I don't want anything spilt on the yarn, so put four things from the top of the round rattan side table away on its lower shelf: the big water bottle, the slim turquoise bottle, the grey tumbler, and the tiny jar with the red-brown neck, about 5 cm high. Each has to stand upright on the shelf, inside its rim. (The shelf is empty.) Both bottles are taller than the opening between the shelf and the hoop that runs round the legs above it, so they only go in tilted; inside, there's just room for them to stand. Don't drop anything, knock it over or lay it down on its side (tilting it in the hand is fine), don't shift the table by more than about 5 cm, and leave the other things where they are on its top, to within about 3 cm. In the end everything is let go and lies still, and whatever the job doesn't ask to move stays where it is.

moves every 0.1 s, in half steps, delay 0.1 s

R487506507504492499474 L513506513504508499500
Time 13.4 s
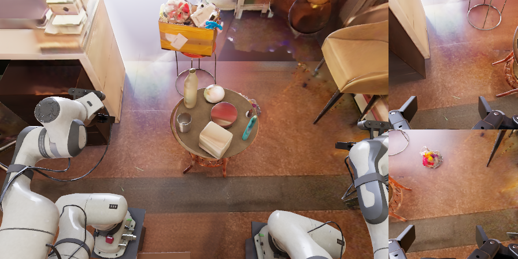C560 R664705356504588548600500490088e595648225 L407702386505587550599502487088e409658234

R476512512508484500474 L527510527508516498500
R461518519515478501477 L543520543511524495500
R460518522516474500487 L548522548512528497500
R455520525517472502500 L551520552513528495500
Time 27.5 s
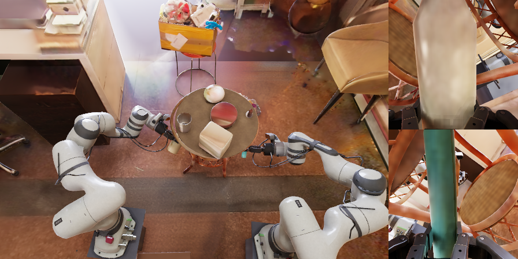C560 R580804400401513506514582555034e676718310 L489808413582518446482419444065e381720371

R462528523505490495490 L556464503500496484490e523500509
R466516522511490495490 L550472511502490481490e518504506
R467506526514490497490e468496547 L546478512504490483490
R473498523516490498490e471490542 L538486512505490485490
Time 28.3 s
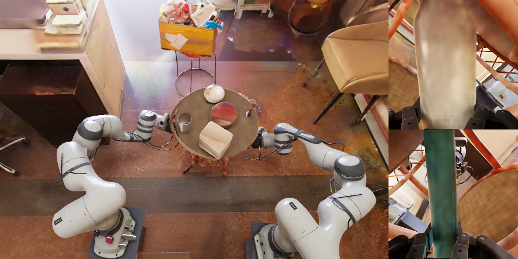C560 R566807408401516496509572569034e666720325 L507798417591501457471429436065e384725371

R487490513519494504490e483488523 L528504504512490489490
R486492511517494502490 L527508500512490489490
R490494511517496502490 L521510501511488487490
R494496508520498506490 L518510500512490489490e511506502
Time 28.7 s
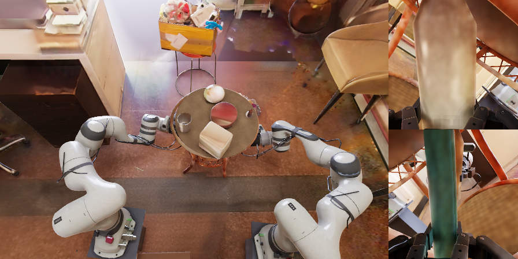C560 R562805411401514494504561579034e663720329 L513799419594495466470439427065e387726372

R493498506520496506490e490502511 L521510501512492491490e520496508
R489500507517496504490e484496518 L525508500515494494490
R488498509517494504490 L523512501515494494490
R489500505517494504490 L516514500513492493490
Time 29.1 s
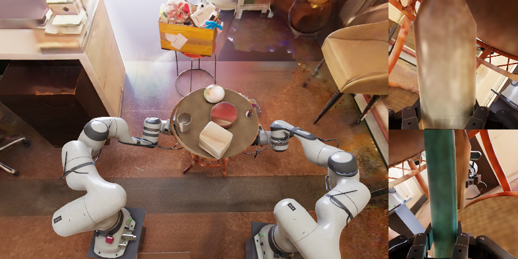C560 R560805412401511494500550586034e662721330 L518800420595492471471449419065e389727372

R494504501517496504490 L516512498513492493490e515504503
R494506501519496504490e487500513 L520512499515492494490e522494507
R490504502519494504490e480492521 L525510500516494496490
R491504504517492502490 L525510500516496498490
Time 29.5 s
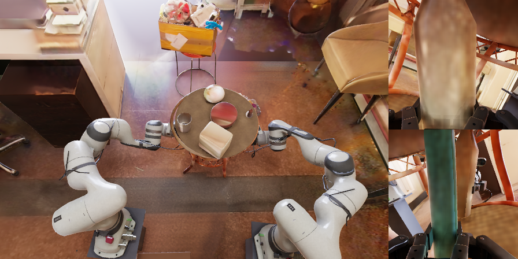C560 R557806412401509492496538592034e660723332 L522802420597490476475459412065e391729372

R490506502517492502490 L519512502514494499490
R496508499517494502490 L518510500514494499490
R495510497517494502490e483498516 L522506499514494499490e520492506
R493508497517492502490e476490522 L522506499514494499490e522488507
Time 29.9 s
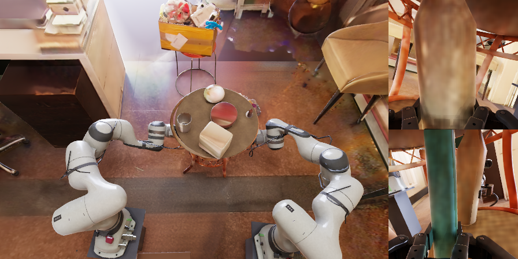C560 R555807412401508489491527596034e656724335 L526804421598492480479469407065e393730373

R491508498516490500490 L525506500515496501490
R492510500514490499490 L525506500513496503490
R497510495514492499490 L523508503513494503490
R498510492514492499490e483488514 L527506502515494503490
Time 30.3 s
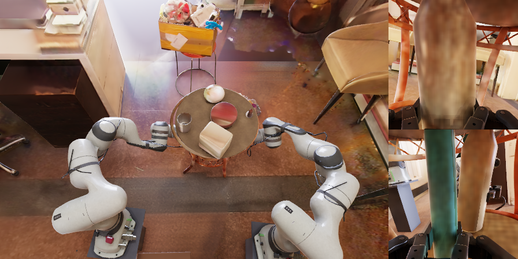C560 R552809412402510484486517597034e652723338 L530804422598494483482478404065e396728374

R497508495516492498490e479482517 L531506499515494503490e520492506
R493506496516490496490 L529506501515494505490e522488507
R493504497514490497490 L529504501516496506490
R503504493508494498490 L516502500509498504490
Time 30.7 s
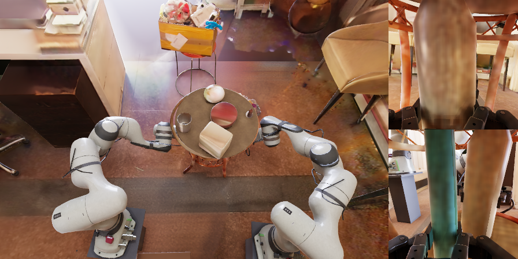C560 R551810411403512480481507598034e649721341 L536805423599498488488489401065e400728374

R505504497506496499490 L515502501507498503490
R503504497506496499490e488484509 L512506499509498502490
R499504496506496499490e482482512 L518504500509498504490
R500502500506496499490 L516502498507498503490
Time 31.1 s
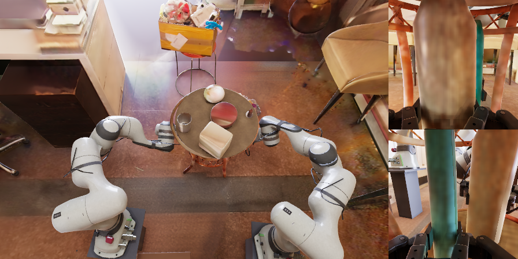C560 R550812409404515477477502597034e648721342 L540806424599502490490496401065e402727375

R502504501 L508508498
R506510499 L503512497
R504516499 L503518497502500500490
R502512500 L506516499
